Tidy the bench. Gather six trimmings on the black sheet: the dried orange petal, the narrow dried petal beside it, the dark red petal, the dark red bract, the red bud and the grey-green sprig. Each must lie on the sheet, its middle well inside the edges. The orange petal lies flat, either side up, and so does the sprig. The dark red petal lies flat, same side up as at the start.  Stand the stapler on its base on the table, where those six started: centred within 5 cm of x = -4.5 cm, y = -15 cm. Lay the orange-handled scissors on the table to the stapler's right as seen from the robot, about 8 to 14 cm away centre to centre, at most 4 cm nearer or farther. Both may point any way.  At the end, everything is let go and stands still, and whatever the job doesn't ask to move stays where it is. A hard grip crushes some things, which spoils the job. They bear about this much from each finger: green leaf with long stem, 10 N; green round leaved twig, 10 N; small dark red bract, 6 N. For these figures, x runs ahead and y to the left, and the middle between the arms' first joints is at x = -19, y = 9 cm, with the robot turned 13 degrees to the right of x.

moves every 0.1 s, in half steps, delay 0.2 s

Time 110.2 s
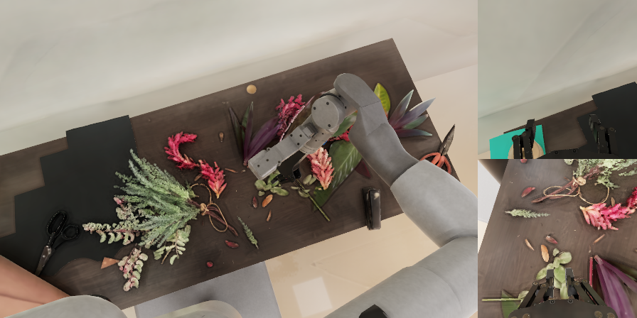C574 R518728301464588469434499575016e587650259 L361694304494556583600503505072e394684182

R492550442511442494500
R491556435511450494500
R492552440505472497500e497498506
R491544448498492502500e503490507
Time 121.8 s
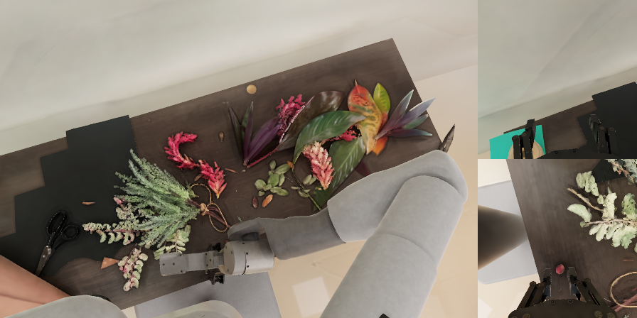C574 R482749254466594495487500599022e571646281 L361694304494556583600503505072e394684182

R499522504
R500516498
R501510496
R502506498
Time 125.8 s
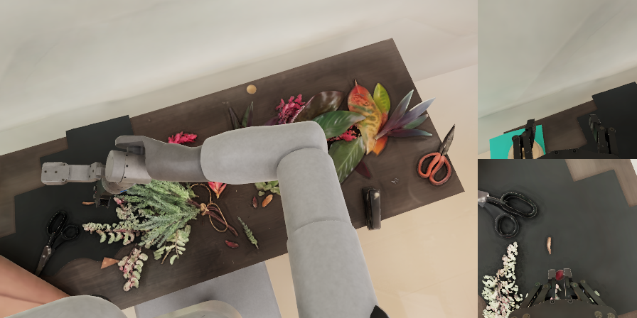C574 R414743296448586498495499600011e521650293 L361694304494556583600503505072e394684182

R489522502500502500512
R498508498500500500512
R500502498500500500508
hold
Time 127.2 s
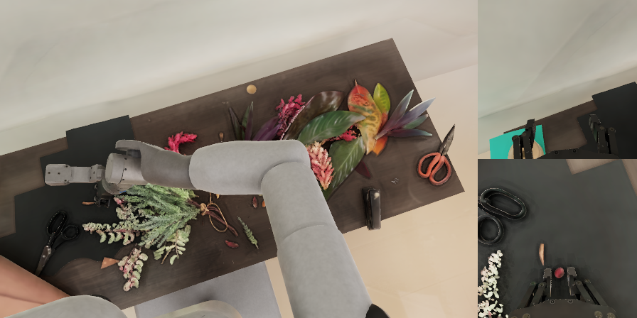C574 R412751297449586498496500600022e517654290 L361694304494556583600503505072e394684182

R540384491502462502500
R558380496504446501500
R568384492502434500500e549402535
R587402491504432499500e551414521
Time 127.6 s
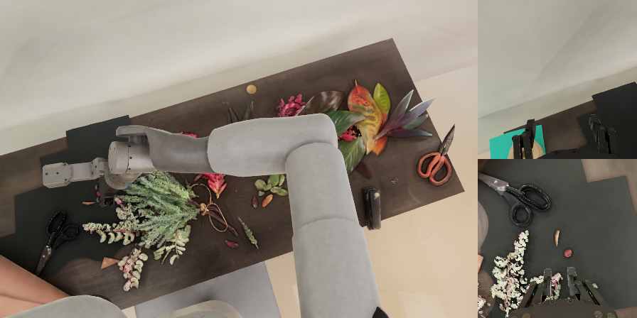C574 R420733293450586487476501597022e526644296 L361694304494556583600503505072e394684182

R598416485504432501500
R613442480502432500500
R622460479502432498500
R626484476502432498500
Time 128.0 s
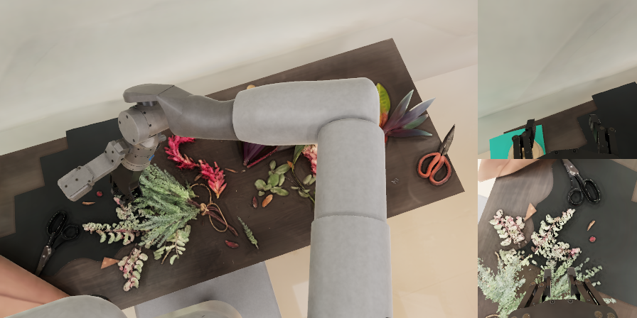C574 R439714288463586464431500572022e536627301 L361694304494556583600503505072e394684182

R627498474502432500500e542484493
R627516472502432498500e536492492
R623524469500432498500
R619542470500432498500
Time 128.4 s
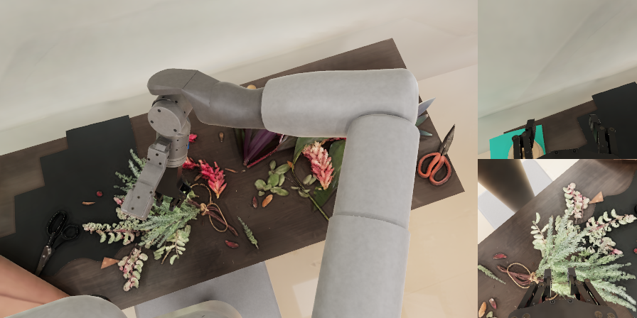C574 R466712282486586452404499527022e545620300 L361694304494556583600503505072e394684182

R614558474500432500500
R605576470498430498500
R594588472498432498500e473524505
R576598473498450500500e475538502
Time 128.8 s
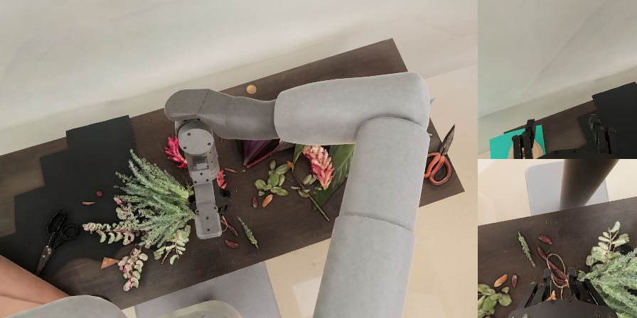C574 R490722277512587453403500475022e548622299 L361694304494556583600503505072e394684182

R569602480498466498500
R550586481496484497500
R534564482
R518532493
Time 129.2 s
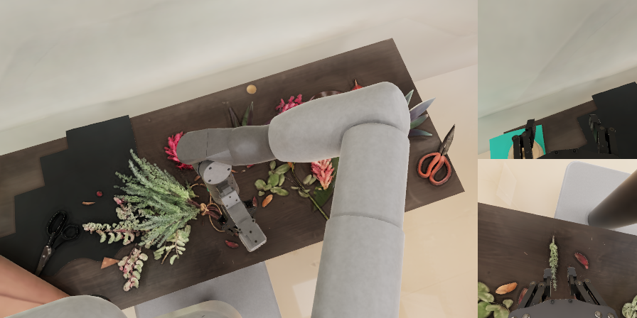C574 R505742274527587459417500444022e545630299 L361694304494556583600503505072e394684182

R507510497
hold
hold
hold
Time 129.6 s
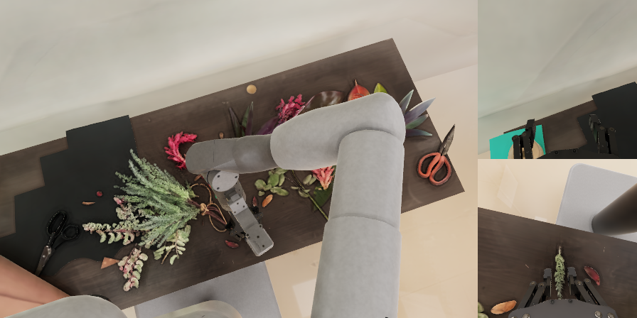C574 R508748272528587459417500444022e545635298 L361694304494556583600503505072e394684182

hold
R500508498500508500500
R499516496500516500500
R502522498500512500500
R502524500
R500516500
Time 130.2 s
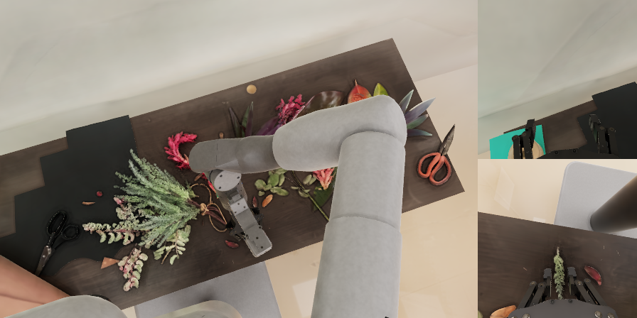C574 R508750272526587457414500448022e546636298 L361694304494556583600503505072e394684182

R498508500
hold
hold
R498502500500500500488
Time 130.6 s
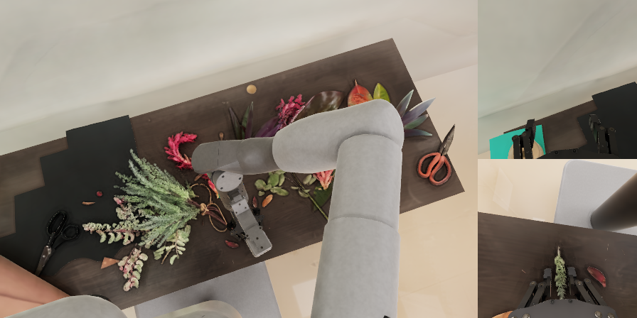C574 R508753272525587457413500450022e545638297 L361694304494556583600503505072e394684182

R498504500500500500488
R500502500500500500493
R500502500500500500495
R500494500500500500495
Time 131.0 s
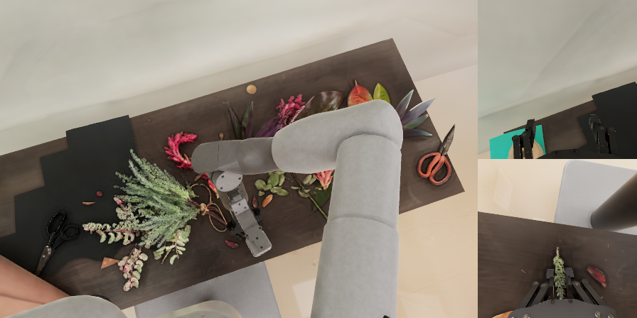C574 R508754272525587457413500450015e545638297 L361694304494556583600503505072e394684182

R500486500500500500495
R487468504500500500504
R476456508
R480472509
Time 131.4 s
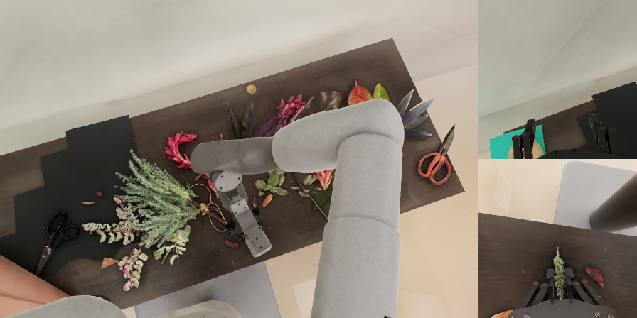C574 R508752271525586456414500450015e545637297 L361694304494556583600503505072e394684182

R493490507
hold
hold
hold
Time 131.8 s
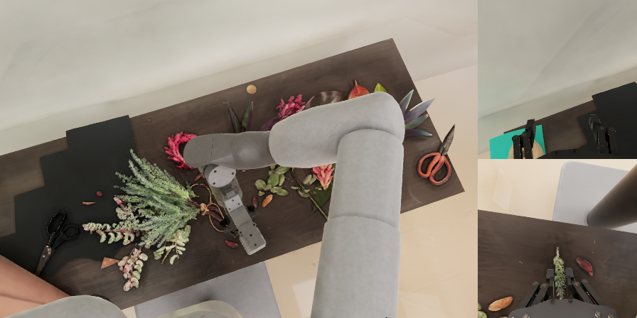C574 R505747273525587457414500450015e544633298 L361694304494556583600503505072e394684182

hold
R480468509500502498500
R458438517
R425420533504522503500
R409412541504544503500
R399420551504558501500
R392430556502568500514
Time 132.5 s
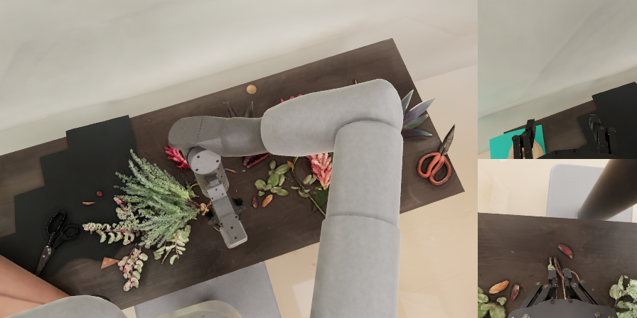C574 R494734275520586453408500462009e542627300 L361694304494556583600503505072e394684182

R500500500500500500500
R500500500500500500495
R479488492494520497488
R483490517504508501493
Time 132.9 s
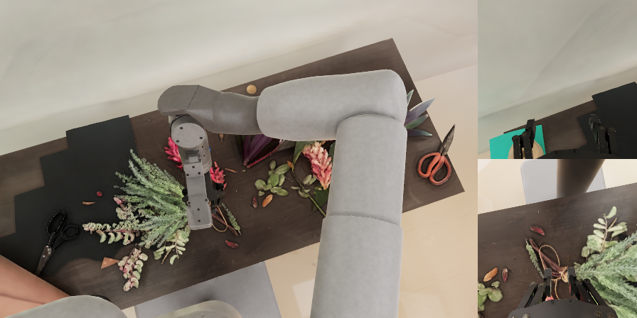C574 R483725281508586450401500485019e541622301 L361694304494556583600503505072e394684182

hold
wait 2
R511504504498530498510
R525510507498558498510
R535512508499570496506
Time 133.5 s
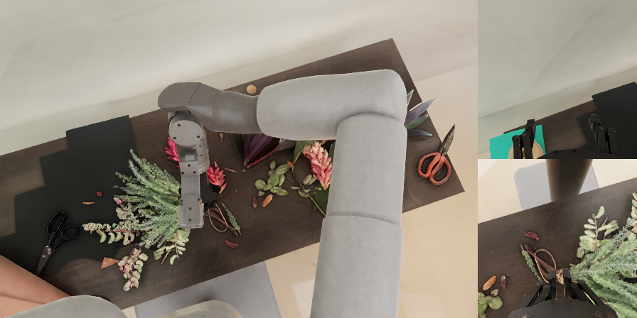C574 R481724281503586449400501496011e543622300 L361694304494556583600503505072e394684182

R528510501497572495500
R524508500494572497500
R524510500494572497500
R524512502496572497500
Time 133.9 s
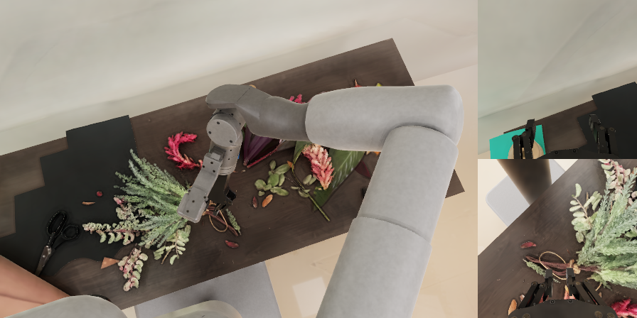C574 R485726283479586453411503545019e560622295 L361694304494556583600503505072e394684182

R522512500496572499500e585518436
R523512498494572499500e579520433
R521512498494572501500
R521514498494570501500
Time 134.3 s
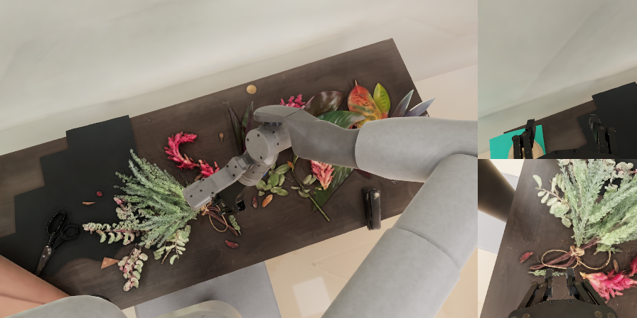C574 R489728285458585468447506585019e577623284 L361694304494556583600503505072e394684182

R523516498494572501500
R521518498494572501500
R521520494494570501500
R519520493494570501500
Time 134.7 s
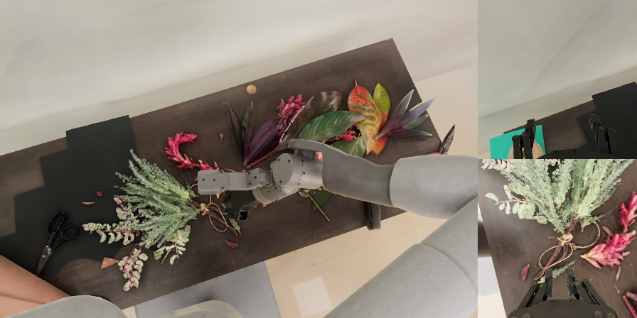C574 R493731286446584492499509600019e588625272 L361694304494556583600503505072e394684182

R516522493494570501500
R514524492495570503500
R510524488495570503500e498538489
R509536483493562503500e488554498
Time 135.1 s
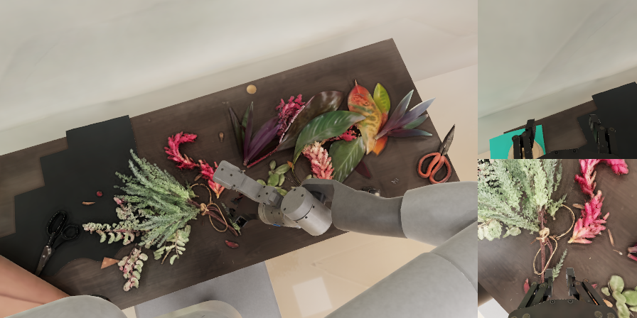C574 R496734287447583516545511588019e591626267 L361694304494556583600503505072e394684182

R505548481495556505500
R503558484496530501500
R495560481496504499500
R501536496
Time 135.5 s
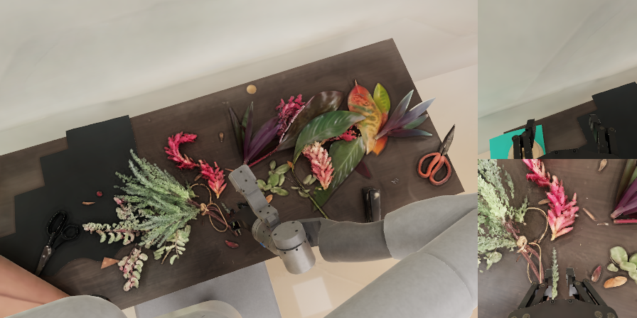C574 R497742287458582539582515556019e588637267 L361694304494556583600503505072e394684182

R503514494
hold
hold
hold
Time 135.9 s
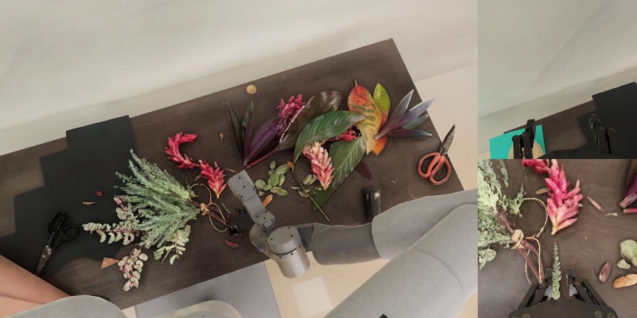C574 R497748285459583539582515555019e586641268 L361694304494556583600503505072e394684182

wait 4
R498504500
R496508499
R494510499
R496508499500502498500
R498508500
R496510499
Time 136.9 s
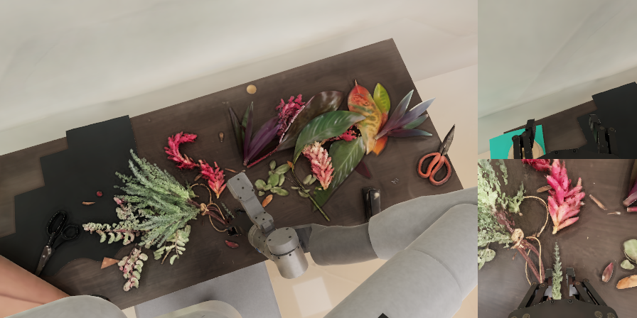C574 R496750285459583539582515555019e585643269 L361694304494556583600503505072e394684182

R498508502
R498508500
R498510500
R498508500
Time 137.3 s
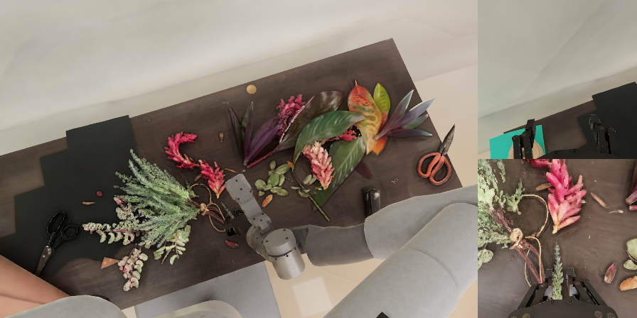C574 R496751285460583539583514554019e583644269 L361694304494556583600503505072e394684182

R500508500
R500500500
R500500500
hold
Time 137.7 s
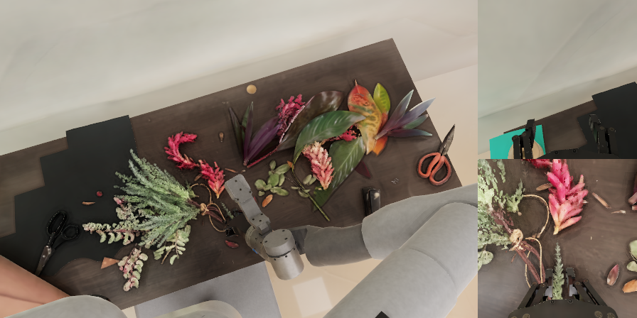C574 R495752285460582540583515554018e583645270 L361694304494556583600503505072e394684182

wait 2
R504500503
R506500503
R506502503
R506506503
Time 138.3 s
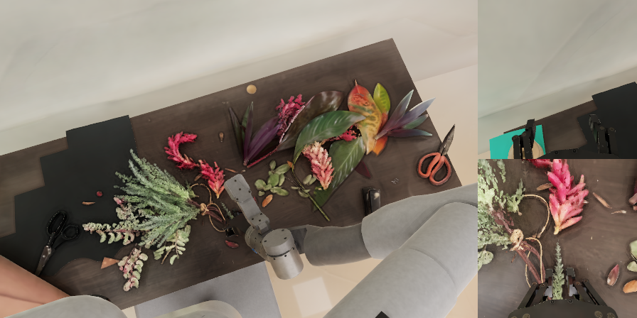C574 R495752285460583539583515554018e583645270 L361694304494556583600503505072e394684182

R504506503
R500500500
R500500500
hold
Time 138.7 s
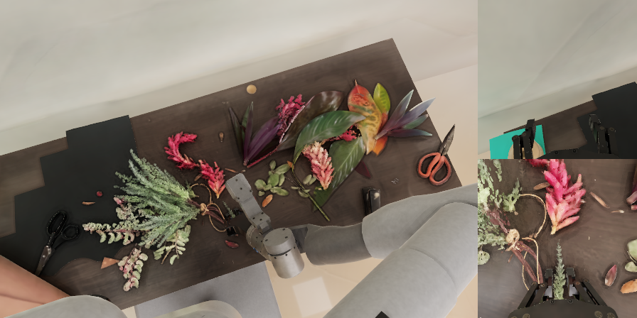C574 R496753286460583539583514554019e583645270 L361694304494556583600503505072e394684182

hold
R500500500500500500491
R500500500500500500491
R502500500500500500495
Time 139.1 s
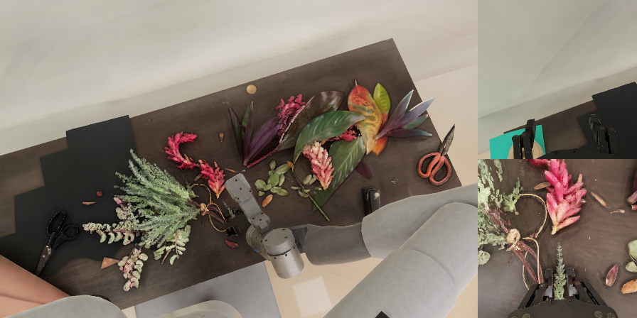C574 R496753285460583539583514554017e583645270 L361694304494556583600503505072e394684182

R500500500500500500495
R504496503
R506492503500500500505
R509480506
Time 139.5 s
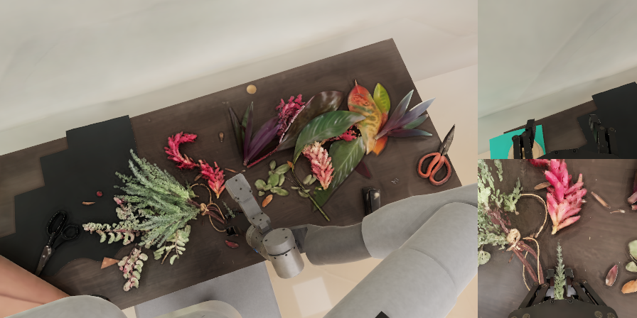C574 R496753285460583539583514554014e583645270 L361694304494556583600503505072e394684182

R511468508
R509446508
R505426507
R499450506
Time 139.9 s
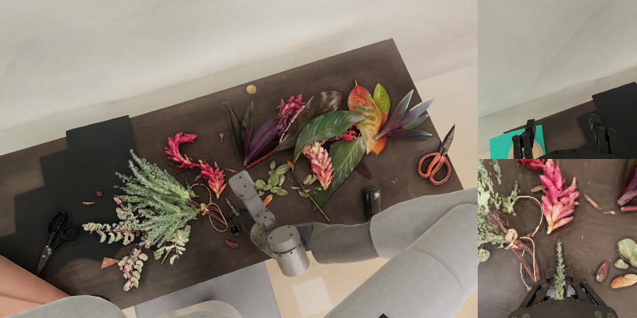C574 R498748286460583539583514554014e586641268 L361694304494556583600503505072e394684182

R497482506
hold
hold
hold
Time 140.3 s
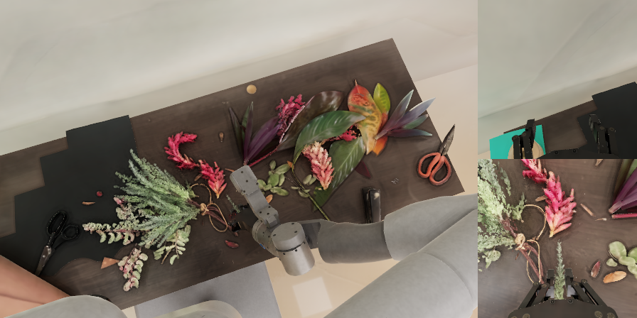C574 R499741287460583539583514554014e589636267 L361694304494556583600503505072e394684182

hold
R476472508
R455448514
R420426524502486500500
R406420528502476498500
R390422537506470501500
R383430538506464501500
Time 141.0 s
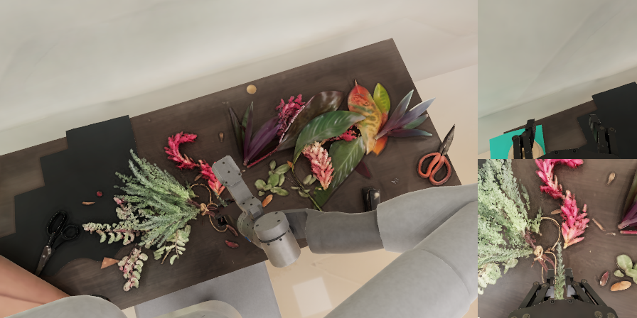C574 R489731289460585536580513559014e586636271 L361694304494556583600503505072e394684182

R381442542506464499500
R378450547506464499500e418524559
R374460545506464499500e409526555
R375468543506466499500
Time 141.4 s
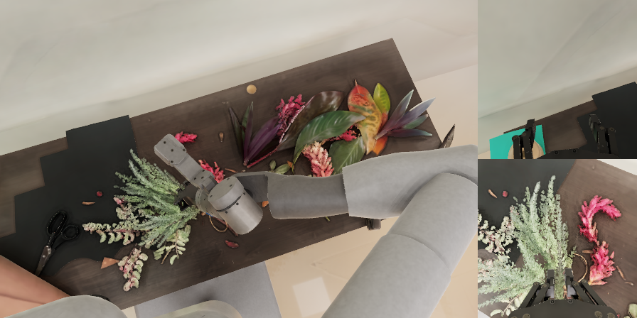C574 R466719296454585526562510577014e573638283 L361694304494556583600503505072e394684182

R375482541505466497500
R376494545507466497500
R381518542506466499500
R387540539505466497500
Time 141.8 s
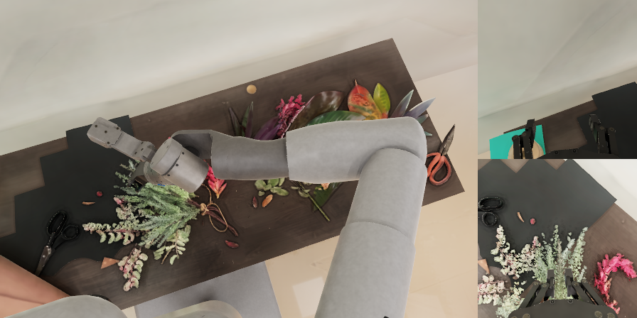C574 R441714304450585516540507592014e552641293 L361694304494556583600503505072e394684182

R405570534505466495500e383510507
R415588532507466497500e383518493
R436610519505470497500
R450618517505470497500
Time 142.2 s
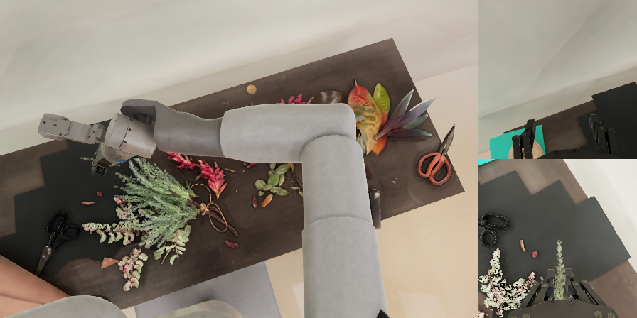C574 R418723311447585505514502599014e528641297 L361694304494556583600503505072e394684182

R463606514503482496500
R473590513503496496500
R481564507e443544453
R487546502
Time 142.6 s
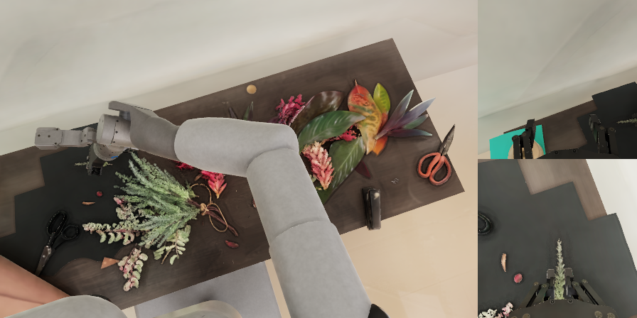C574 R407744315448585498497500600014e508647291 L361694304494556583600503505072e394684182

R490520498498502500514
R494506497500500500509
R498502498500500500505
hold
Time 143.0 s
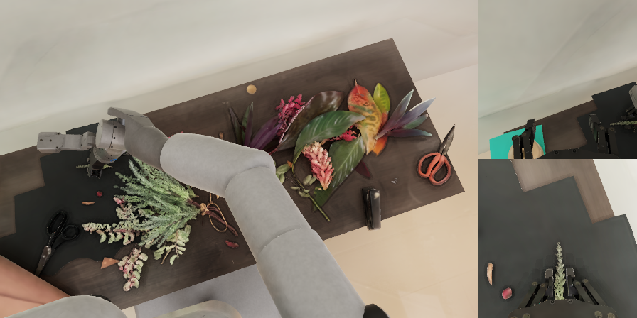C574 R405752315449586499497500600021e500652285 L361694304494556583600503505072e394684182

hold
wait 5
R511472496
R520446491
R530408489500502500500
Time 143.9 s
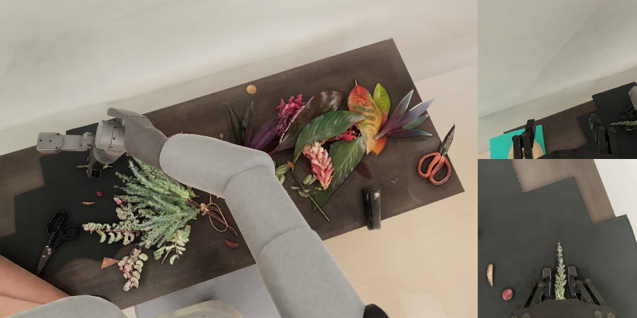C574 R405751314449586499497500600024e502652286 L361694304494556583600503505072e394684182

R536386480500504498500
R547376474500506498507
R559378468500508498507e600486518
R577398457501508496505e607502505
